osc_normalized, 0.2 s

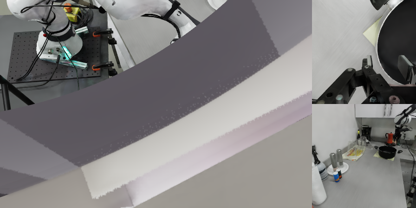R 547 -428 210, 0 1 -100, 49 87 1, 45. Camera 366 -777 1100, 4 38 -92, 100 -9 0

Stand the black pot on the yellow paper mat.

done
